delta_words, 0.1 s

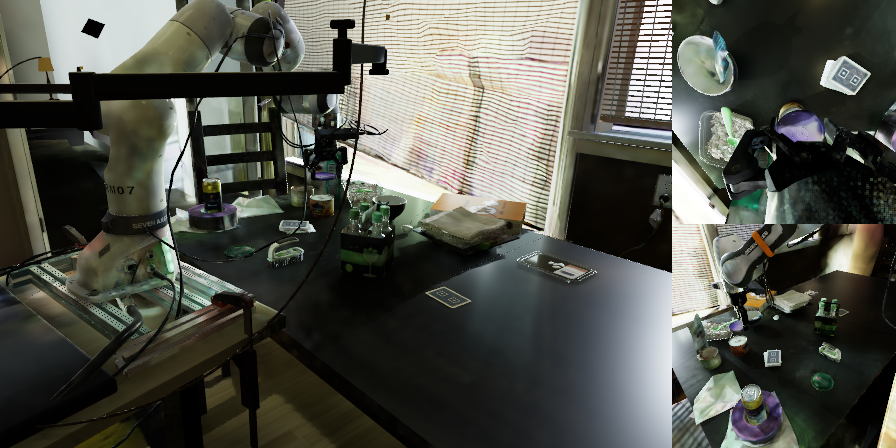R -29 409 1605, 1 100 1, -92 1 -40, 84. Camera 545, 0 33 94, 100 -1 0

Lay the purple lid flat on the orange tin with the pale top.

R left 5 down 14 away 18 tipnear 1 close 40
